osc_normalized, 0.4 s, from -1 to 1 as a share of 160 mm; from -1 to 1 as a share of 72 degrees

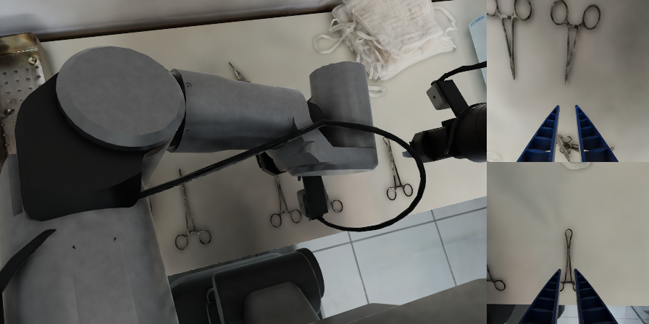R 233 -316 77, 7 2 -100, 1 -100 -2, 18. L 280 -43 63, 2 -4 -100, -13 99 -4, 21. Camera 191 172 703, 14 -22 -97, -23 -96 18

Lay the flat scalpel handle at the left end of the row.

[0.000, 0.000, 0.000, 0.000, 0.000, 0.000, 0.64, 0.662, 0.071, -0.008, -0.016, -0.164, 0.196, 0.56]
